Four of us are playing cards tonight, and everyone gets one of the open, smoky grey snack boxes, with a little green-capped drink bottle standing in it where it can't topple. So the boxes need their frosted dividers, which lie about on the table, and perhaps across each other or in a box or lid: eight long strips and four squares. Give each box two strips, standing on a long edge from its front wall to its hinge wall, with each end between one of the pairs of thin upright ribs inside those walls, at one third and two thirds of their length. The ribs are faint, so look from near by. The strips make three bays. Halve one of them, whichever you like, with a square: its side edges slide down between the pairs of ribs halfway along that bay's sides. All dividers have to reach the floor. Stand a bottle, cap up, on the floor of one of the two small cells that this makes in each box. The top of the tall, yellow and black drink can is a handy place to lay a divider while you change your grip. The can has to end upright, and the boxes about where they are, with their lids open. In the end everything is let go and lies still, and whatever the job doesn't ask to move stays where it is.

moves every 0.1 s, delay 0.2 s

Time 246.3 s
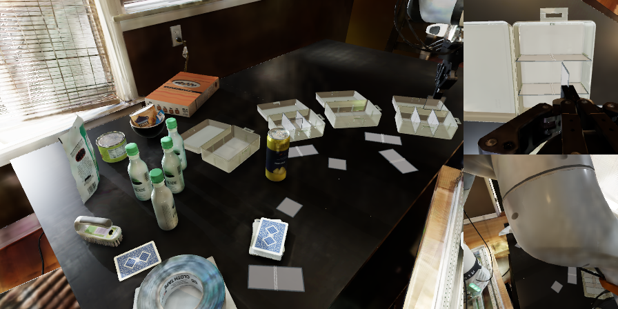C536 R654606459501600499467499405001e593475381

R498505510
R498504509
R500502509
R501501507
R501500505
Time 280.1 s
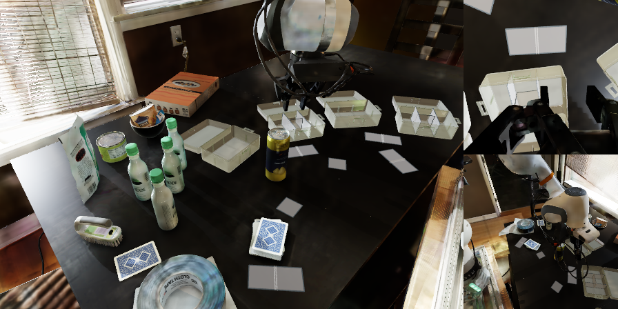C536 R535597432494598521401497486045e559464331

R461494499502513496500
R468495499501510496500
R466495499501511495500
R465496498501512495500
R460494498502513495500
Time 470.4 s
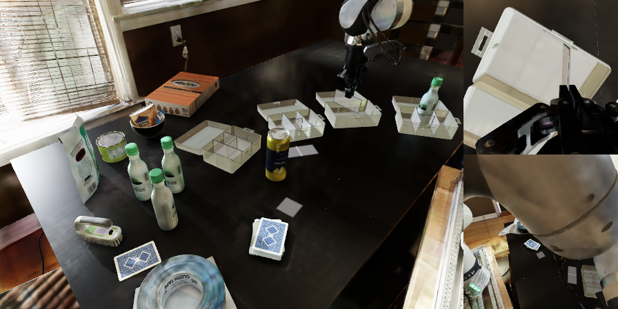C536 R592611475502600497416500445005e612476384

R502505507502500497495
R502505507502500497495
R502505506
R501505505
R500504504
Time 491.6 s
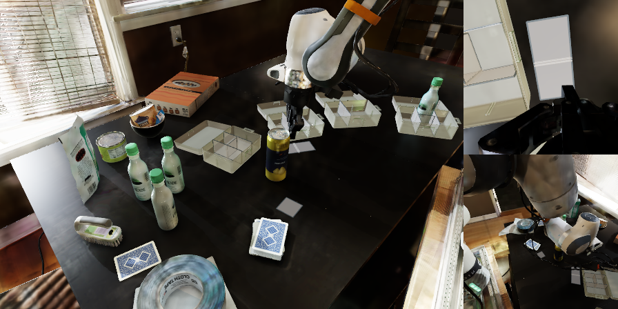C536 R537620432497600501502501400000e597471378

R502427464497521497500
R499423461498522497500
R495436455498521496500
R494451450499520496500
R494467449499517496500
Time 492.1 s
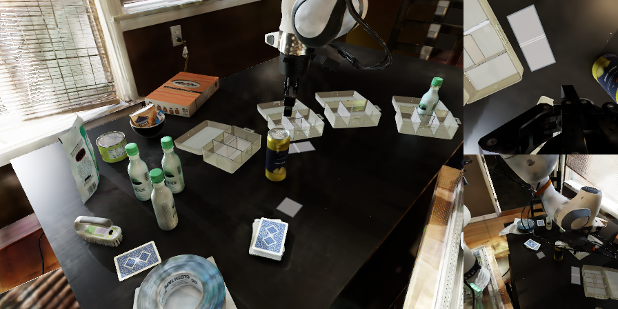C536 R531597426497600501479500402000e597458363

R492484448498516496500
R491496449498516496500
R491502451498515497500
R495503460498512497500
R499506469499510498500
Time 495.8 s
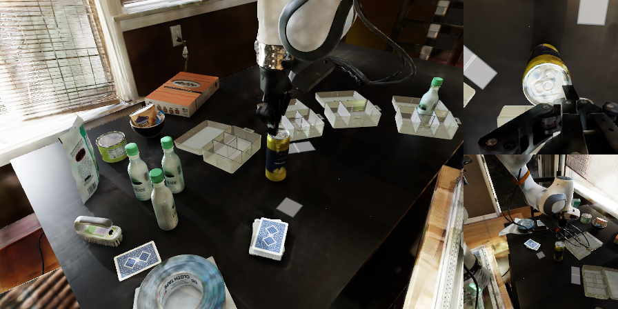C536 R519597400500600501442501418000e592454352

R527494540499479500500
R525494538499481500500
R524497538498480499500
R524499538498479499500
R520501534498481499500
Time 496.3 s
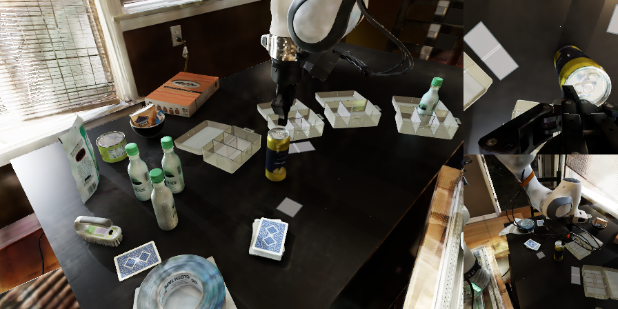C536 R526596410499600502458501409000e595454354

R522509535498480499500
R523517536498479498500
R521520533498481498500
R519529532498480498500
R517535532498478499500
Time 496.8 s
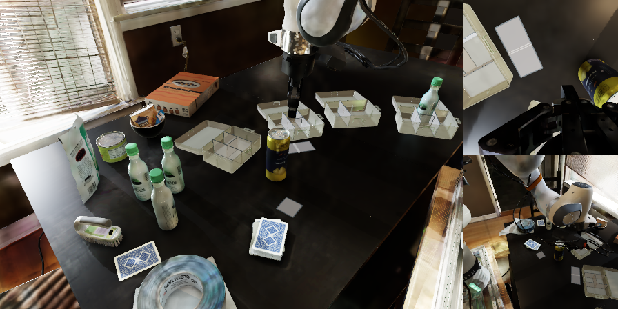C536 R534597421499600501479501402000e598456359

R513534528499480499500
R511539527499480500500
R509544526500479501500
R507541524500480501500
R504544520500485501500
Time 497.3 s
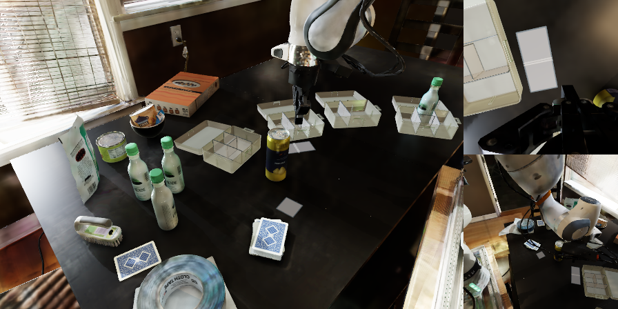C536 R541608428501600500502500400000e600462370

R501543517500489501500
R500541514501492500500
R499534513501493500500
R498530512501495500500
R498524512501496500500
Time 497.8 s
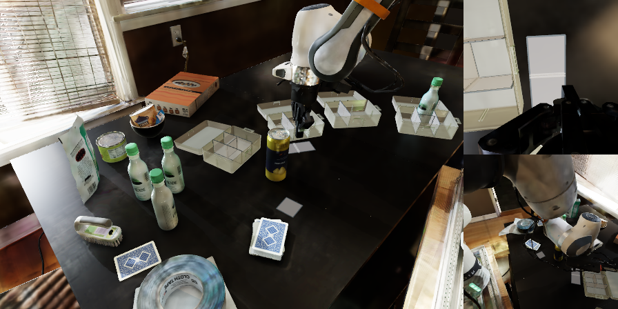C536 R543622431500600499515499401000e601471379

R499521512502497499500
R500519511502497499500
R500517511502497499500
R500516510
R500514510
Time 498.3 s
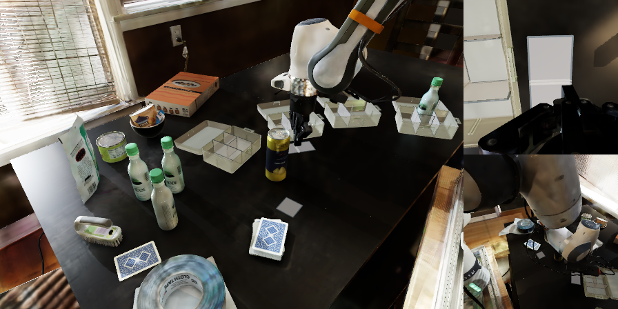C536 R542629432500600498518498402000e599476384

R500513510
R500512510
R501510510
R501509510
R501508510
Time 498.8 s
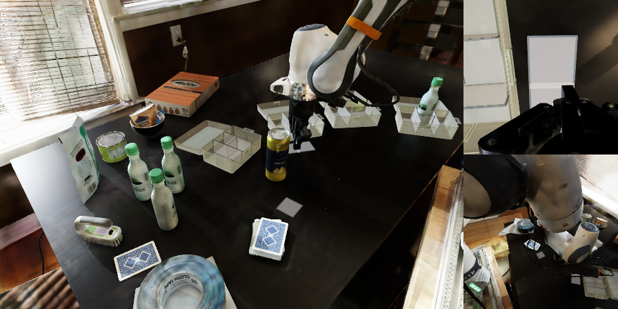C536 R542632432500600498519498402000e598479385

R501507510
R501506509
R501506509
R501505509
R500505508
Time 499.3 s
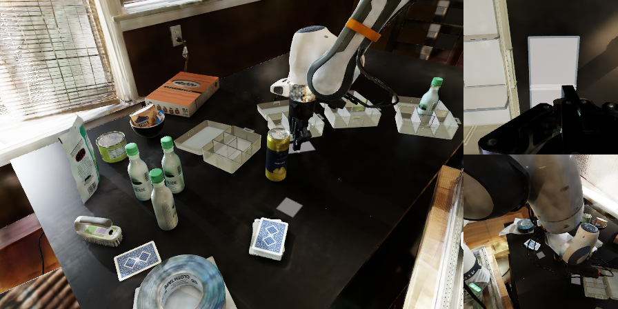C536 R542633432500600498519498402000e598479386

R500504505
R500504503
R501504501
R501504500
R501504499
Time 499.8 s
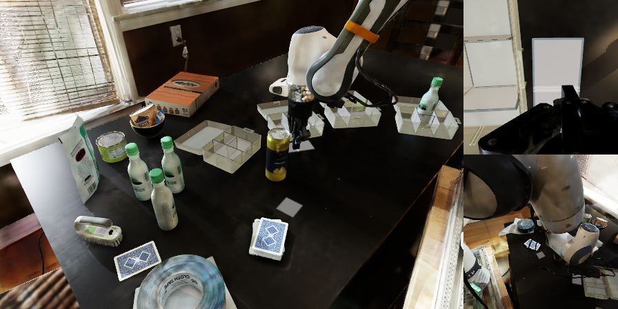C536 R542633434501600500520500402000e597480386

R501504499
R501503499
R501503499
R501503499
R501503499
R501503499
R501503499
R501504497
R502504496
R503504492
R504504488
R505504484
R506504480
R507504475
R508504471
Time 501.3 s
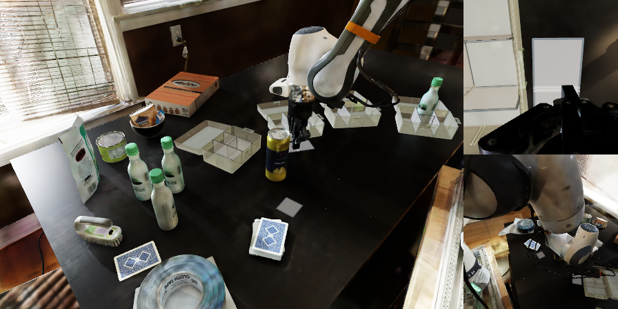C536 R542634434500600501520501402000e597480386

R508504471
R509504468497500499500
R510504466496500499500
R511504465496500498500
R511504464496500498500
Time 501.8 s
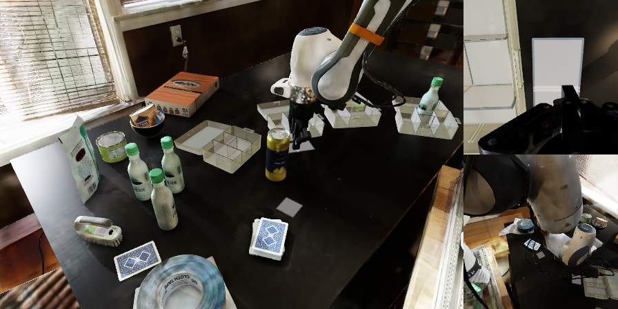C536 R542633434499600503520503402000e596479385

R512504464496500498500
R512504467496500498500
R512504469496501498500
R512504470496501498500
R512504472496500497500
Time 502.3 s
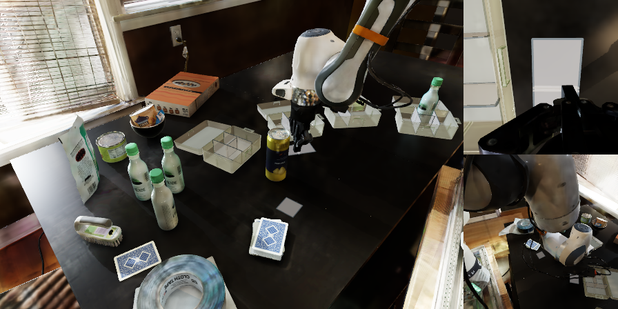C536 R542633430498600503520503402000e596478384

R512504473496500497500
R511504474496500497500
R511504474496500497500
R511504475496500497500
R511504475496500497500
R511504475496500497500
R511504475496500498500
R511504475496500498500
R511504475496500498500
R511504475496500497500
R511504475496500497500
R511504475496500497500
R500500500500500500500
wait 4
R501500497
R501500495
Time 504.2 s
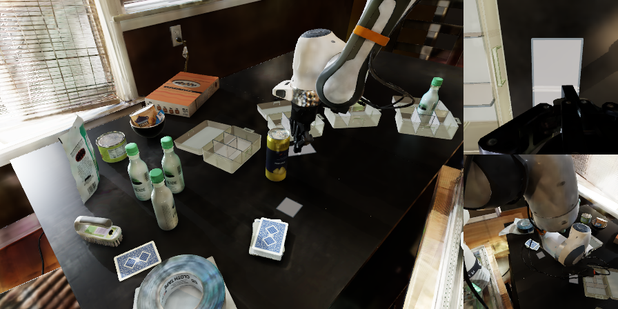C536 R542633429498600503520504402000e595478384

R502500492499500499500
R503500489
R504500486498500499500
R505500483497500499500
R505500483497500499500
R506500480497500498500
R506500477496500498500
R507500475496500498500
R507500474496500498500
R507500474496500498500
R507500474496500498500
R507500475496501498500
R507500475496501498500
R507500476496501498500
R507500476496500498500
R507500476496500498500
R507500476496500498500
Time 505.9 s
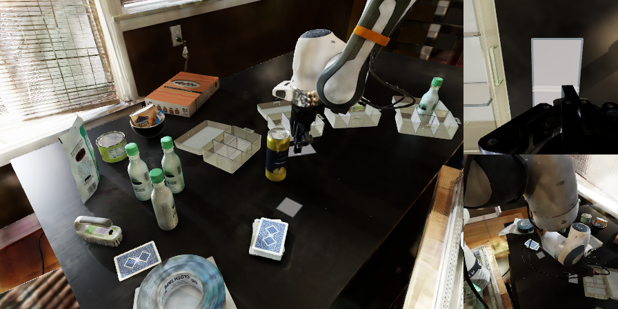C536 R542633429498600503519504402000e595478384

R507500476496500498500
R507500476496500498500
R507500476496500498500
R507500476496500498500
R507500476496500498500
R500500500500500500500
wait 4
R500498499
R500496499
R500495501498500499500
R500495503496500498500
R500495502496500498500
R500495499495500498500
R501495497495500499500
R501495495496500499500
R502495495496499499500
R502495494496499499500
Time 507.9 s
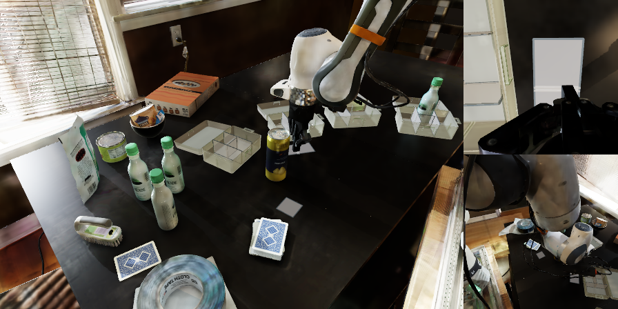C536 R542633431499600503519503402000e595478384

R502495495497499499500
R501495497
R501496499
R501496500
R501497500
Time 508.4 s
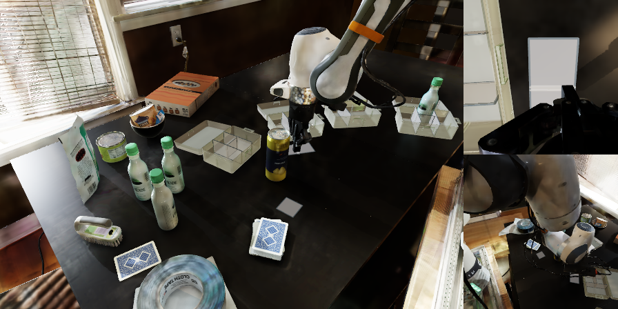C536 R542633430500600500519500402000e596478385

R501497500
R502497500
R502497500
R502498500
R501498499
R501499498
